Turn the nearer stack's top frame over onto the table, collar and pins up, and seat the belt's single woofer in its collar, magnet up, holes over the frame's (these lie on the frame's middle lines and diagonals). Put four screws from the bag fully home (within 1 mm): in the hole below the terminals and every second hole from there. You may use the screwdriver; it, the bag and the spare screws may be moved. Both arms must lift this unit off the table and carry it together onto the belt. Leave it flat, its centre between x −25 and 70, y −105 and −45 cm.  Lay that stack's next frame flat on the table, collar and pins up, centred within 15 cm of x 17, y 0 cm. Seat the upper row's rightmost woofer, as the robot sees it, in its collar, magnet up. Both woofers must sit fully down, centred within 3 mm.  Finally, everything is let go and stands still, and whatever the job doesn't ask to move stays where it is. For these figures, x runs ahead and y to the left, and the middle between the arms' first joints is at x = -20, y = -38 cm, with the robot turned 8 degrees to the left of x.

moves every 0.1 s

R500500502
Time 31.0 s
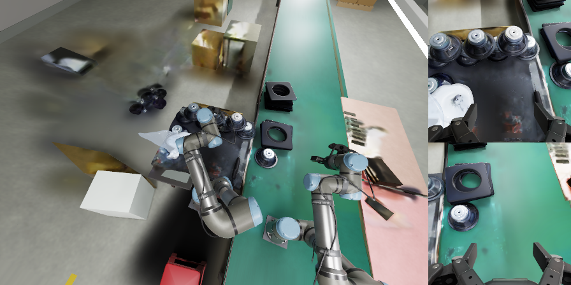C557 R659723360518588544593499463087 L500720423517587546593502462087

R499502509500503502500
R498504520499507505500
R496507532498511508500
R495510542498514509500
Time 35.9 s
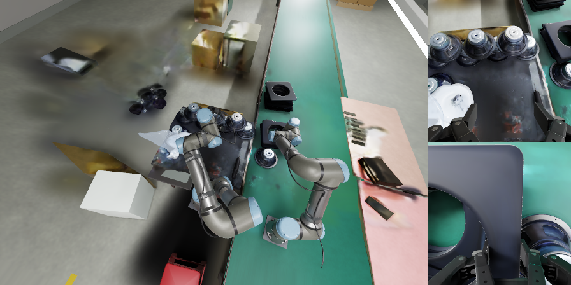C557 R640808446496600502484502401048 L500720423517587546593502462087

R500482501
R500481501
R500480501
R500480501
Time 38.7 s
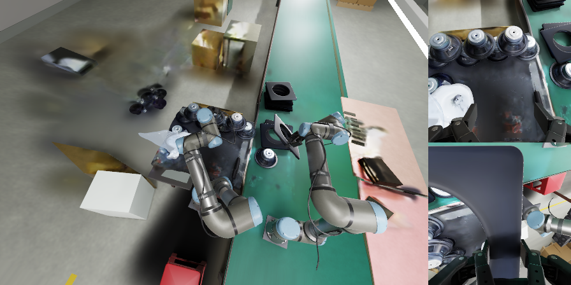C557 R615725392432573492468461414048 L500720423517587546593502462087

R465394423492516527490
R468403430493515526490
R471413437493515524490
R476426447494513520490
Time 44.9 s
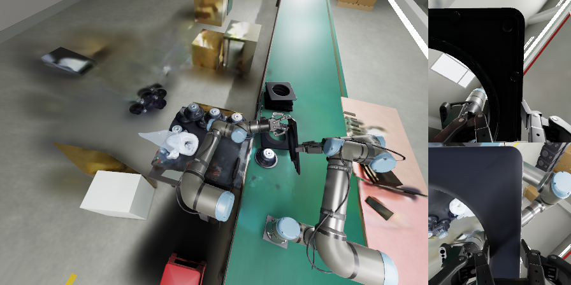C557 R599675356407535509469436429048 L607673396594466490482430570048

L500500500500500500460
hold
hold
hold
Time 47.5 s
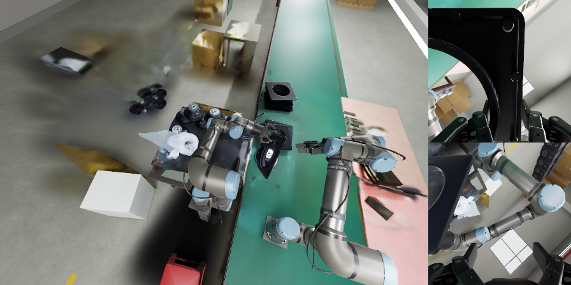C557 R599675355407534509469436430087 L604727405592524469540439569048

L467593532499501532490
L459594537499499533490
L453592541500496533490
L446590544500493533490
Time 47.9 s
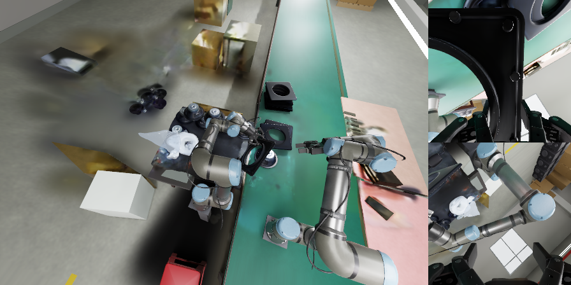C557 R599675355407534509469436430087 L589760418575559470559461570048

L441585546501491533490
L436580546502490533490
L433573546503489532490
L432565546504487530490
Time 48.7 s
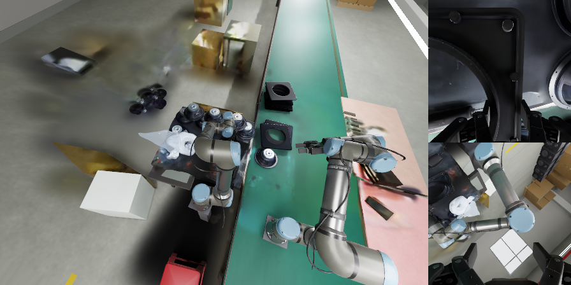C557 R599675355407534509469436430087 L543806450521597492550496587048

L447528528505488518490
L454522523504490515490
L463516518503491513490
L473512512503494509490
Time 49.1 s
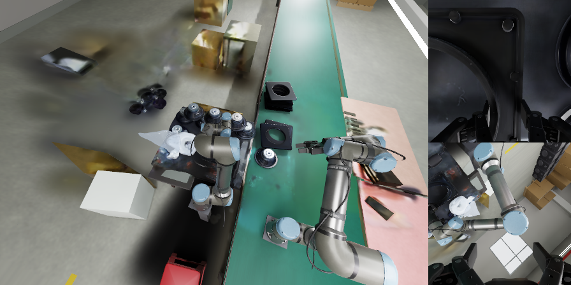C557 R599675355407534509469436430087 L527814458504600499539500592048

L483506508502496506490
L492503503
L498501500
hold
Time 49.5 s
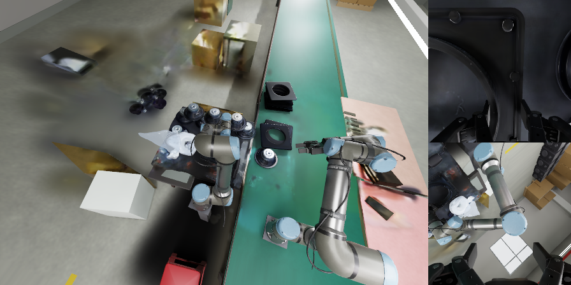C557 R599675355407534509469436430087 L524815459500600500536500593048

hold
hold
R500501500499500492460 L500505500
R500501500499500484460 L500510500
R500501500498500478460 L500514500
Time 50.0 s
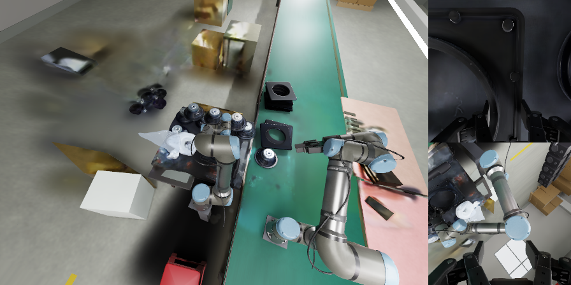C557 R599676356411546509462439430060 L524817459500600500536500593048

R501501500498500478460 L500514499
R501502500498500478472 L500514500
R501501500498500478478 L500514500
R501501499498500478492 L500513500
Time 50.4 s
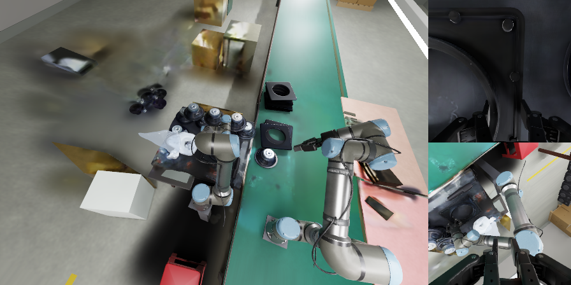C557 R599676356427568507446450432024 L524821460500600500536500593048

R501500499498500478500 L500512499
R501502500498500478500 L500510499
R501501500498500478500 L500508499
R501501501510482485500 L500506499
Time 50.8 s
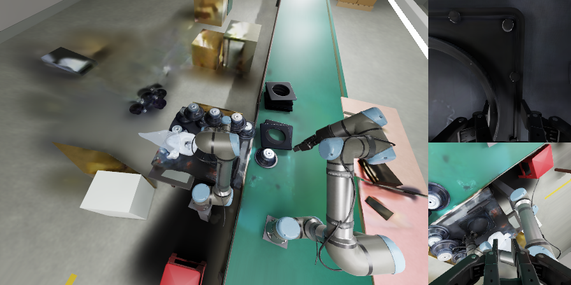C557 R600677355448585505436465431024 L524825459500600500536500593048

R500500500522462492500 L500506499
R500501500530447497500 L500504499
R500500500530448498500 L500502500
R500500500529448497500 L500501500500500500532
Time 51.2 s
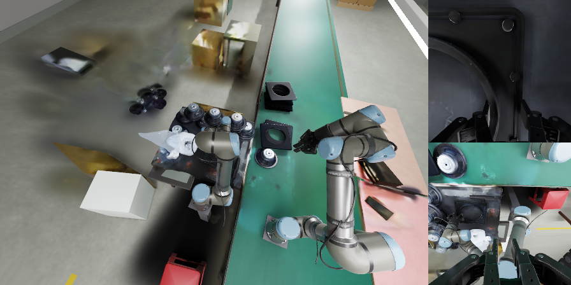C557 R600677355450587505487498401024 L524826459500600500536500593048

R500500500530448497500 L500501500500500500532
R500500500530447497500 L500500500500500500532
R500501500530448498500 L500500500500500500525
R500500500530448497500 L500495500500500500513
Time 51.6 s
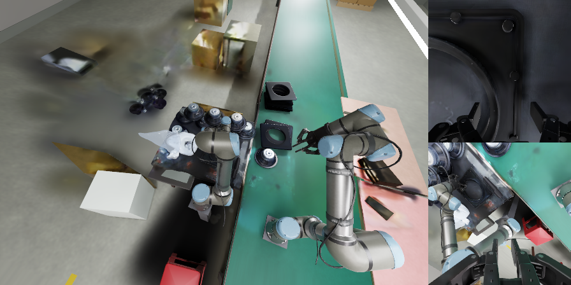C557 R600677356450587505543529415024 L524826459500600500536500593079

R500500500529450497500 L500491500
R500500500519467498500 L500490500
R500500500517470499500 L500490501
R500500500517470499500 L500490501
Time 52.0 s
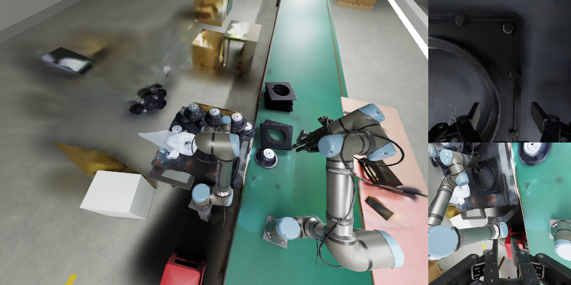C557 R600677356450586505579548462024 L524823459500600500536500593080

R500501500519465498500 L500489501
R500500500517469498500 L500490501
R500500500516471498500 L500491501
R500500500516472498500 L500491501
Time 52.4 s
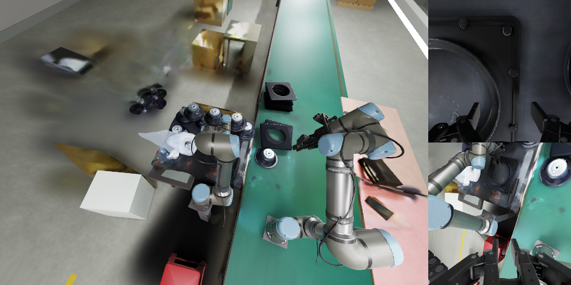C557 R600676356450587505587549507024 L524820459500600500536500593080

R500500500514476499500 L500492501
R499500500513479499500 L500492501500500500460
R500500500512480499500 L500493501500500500460
R500501499511481499500 L500493501500500500460
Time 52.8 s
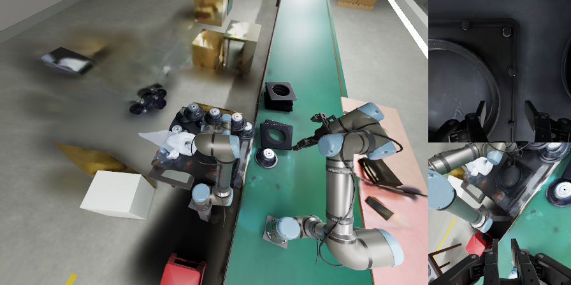C557 R600676356450587505582545534024 L524818459500600499536501593064

R500501499509483499500 L500494501501500500460
R500500500508485499500 L500494501501500500475
R500500500508486499500 L500494501501500500486
R500500500506489499500 L500496500
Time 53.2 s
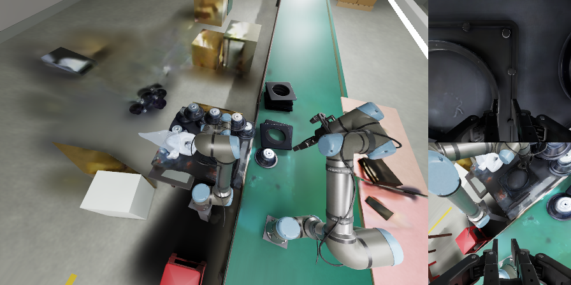C557 R600677356450587505573539557024 L524817459500600500536500593024

R499500500506490500500 L500496500
R500500500505491500500 L500496501
R500500500506489500500 L500495500
R500501500506490499500 L500495501
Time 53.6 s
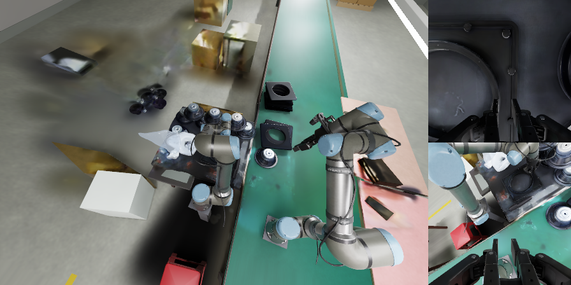C557 R600677356450586505565534568024 L524816459500600500536500593024

R500500500506490499500 L500495501
R500500500506490499500 L500496501
R500500500506489499500 L500496501
R500501500506489499500 L500495501
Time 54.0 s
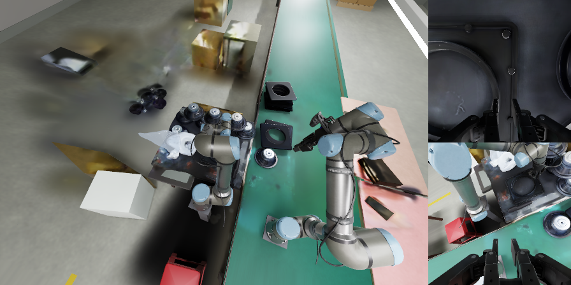C557 R600677356450587505556528578024 L524815459500600500536500593024

R500500500506489500500 L500495501
R500500500506489500500 L500495501
R500500500504493500500 L500497500
R500500500512478499500 L500497501
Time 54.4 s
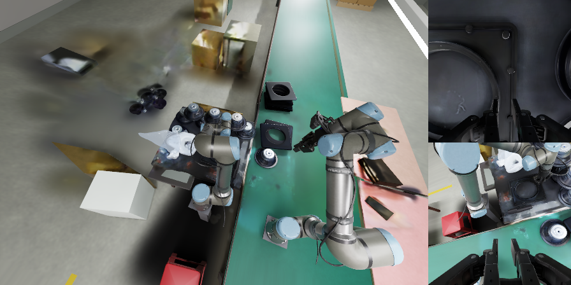C557 R600677356450587505545522586024 L524814459500600500536500593024

R500500500522463498500
R500500500530448497500
R499501500531448497500
R499500500530447497500
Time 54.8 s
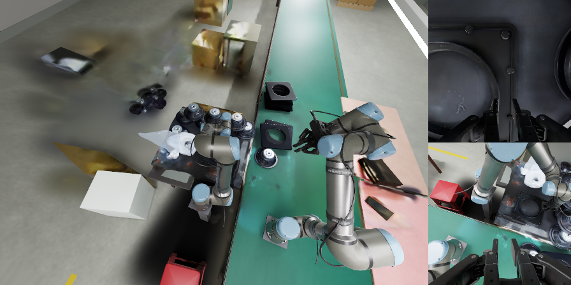C557 R600677356450587505488488599024 L524813459500600500536500593024

R500500500530447497500
R500500500530448497500
R500501500530448497500
R500500499530448497500
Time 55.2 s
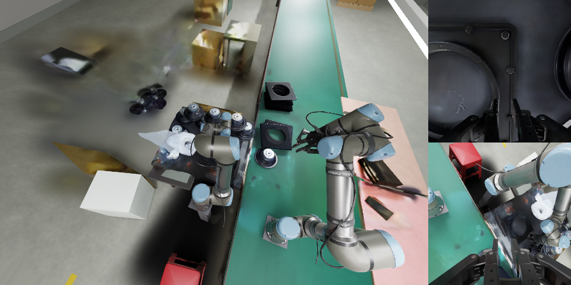C557 R600677356450587505438460567024 L524813459500600500536500593024

R500500499530448497500
R500500500519467498500
R499501500508485500500
hold
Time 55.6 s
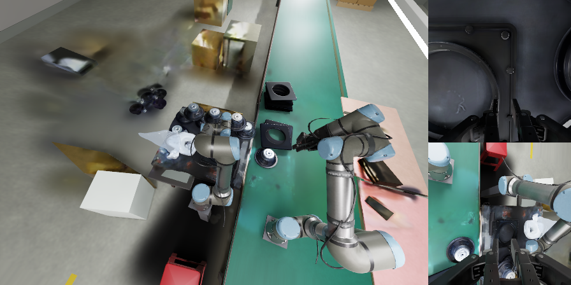C557 R600677355450587505416450521024 L524813459500600500536500593024

hold
hold
hold
R501504507500501499500
R503516526500501497500
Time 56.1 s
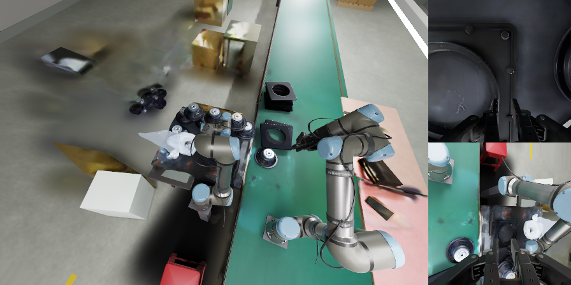C557 R600677356450587505416450521024 L524813459500600500536500593024

R505534553500501494500
R507555579499500492500
R509575597499500490500
R512595608498500488500
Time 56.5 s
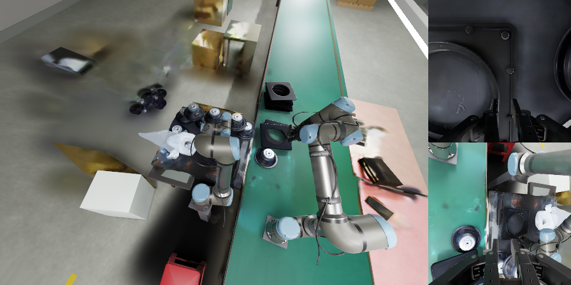C557 R602694380458591504412458522024 L524813459500600500536500593024

R515614610498500486500
R510578570499500490500
R512587566499500490500
R515602567499500489500
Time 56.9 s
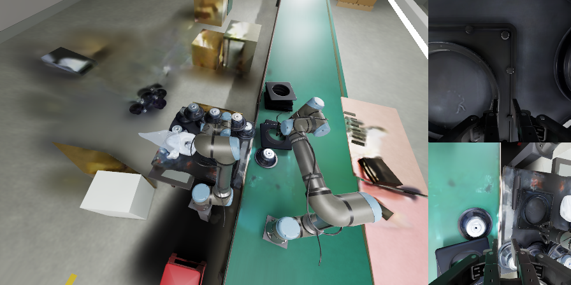C557 R608731414473596503407473523024 L524813459500600500536500593024

R513593558499500490500
R514593547499500490500
R516600543499500489500
R522635550498500486500
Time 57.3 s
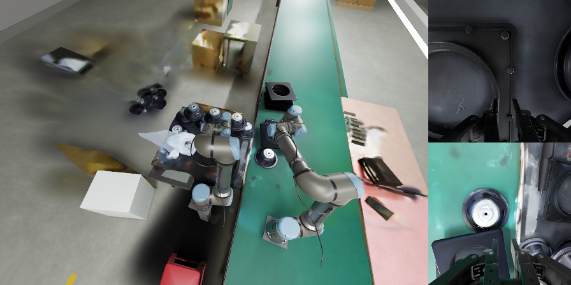C557 R614770434487599501404487524024 L524813459500600500536500593024

R520621534499499488500
R518602521499499490500
R514577512499499493500
R508548506499500495500
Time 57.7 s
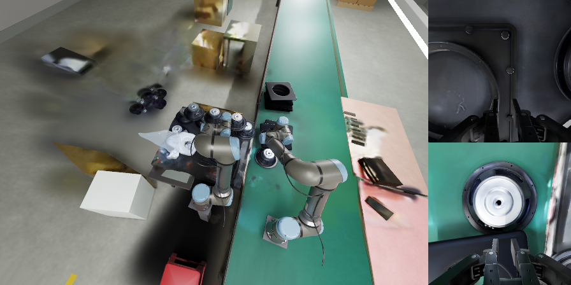C557 R621804442499600500403499523024 L524813459500600500536500593024

R503521502
R500505501
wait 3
R500506500
R500512500
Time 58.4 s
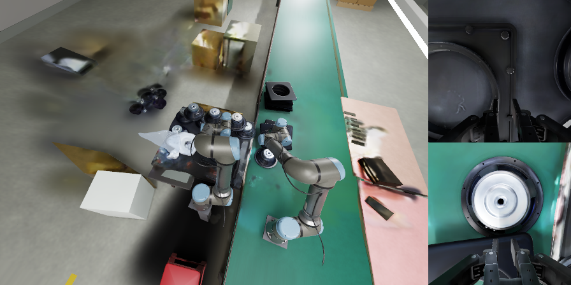C557 R621808442500600500403500524024 L524813459500600500536500593024

R501516499
R501516499
R500512495
R499508491
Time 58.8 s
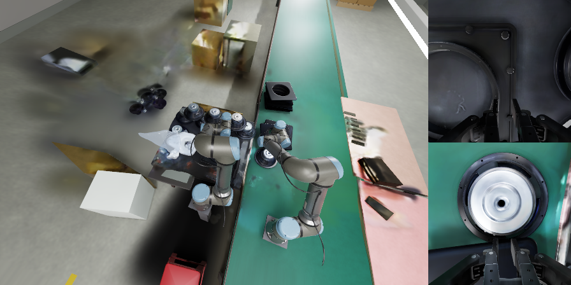C557 R621814441500600500403500524024 L524813459500600500536500593024

R498503486
R496500486
R496499484
R495499484
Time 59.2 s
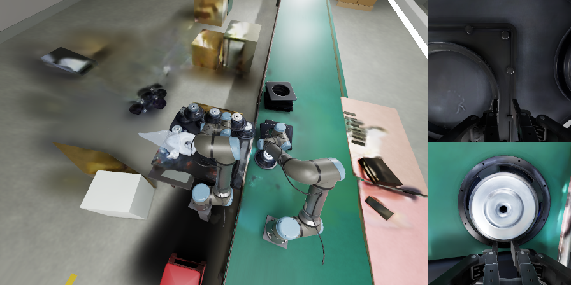C557 R620814436500600500403500524024 L524813459500600500536500593024

R495499483
R495499484
R497499490
R497499490
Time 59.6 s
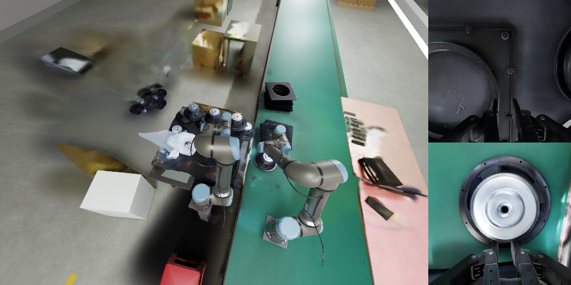C557 R619814431500600500403500524024 L524813459500600500536500593024

R497499490
R496499489
R498499497
R499499503
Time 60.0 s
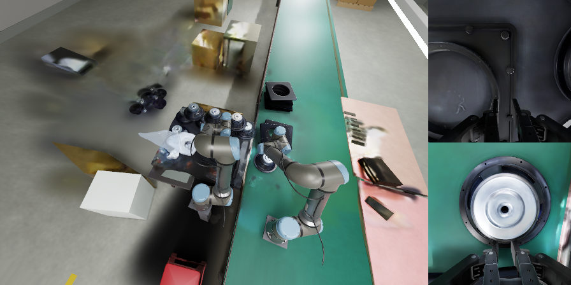C557 R618814429500600500403500524024 L524813459500600500536500593024

R500493504
R500488502
R501483500
R501482500
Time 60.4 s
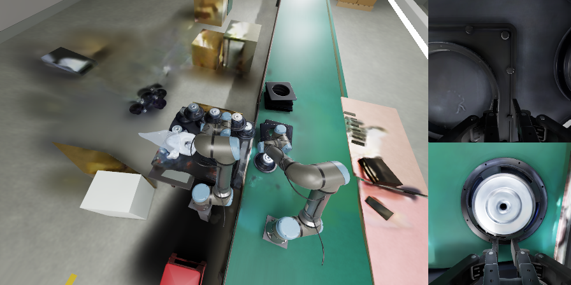C557 R618810429500600499403500523024 L524813459500600500536500593024

R501482500
R500483501
R500489501
R500495501
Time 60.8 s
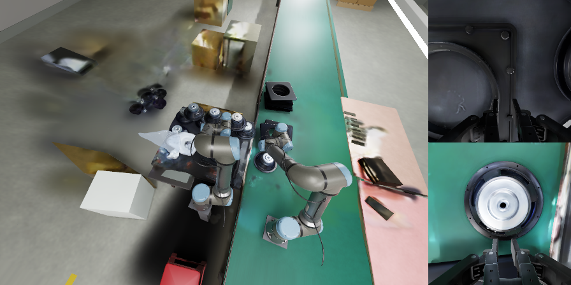C557 R618806429500600499403500523024 L524813459500600500536500593024

hold
hold
R500499500501500500508 L500500500500500500508
R500499500501500500508 L500500500500500500508
R500499500500500500507 L500500500500500500507
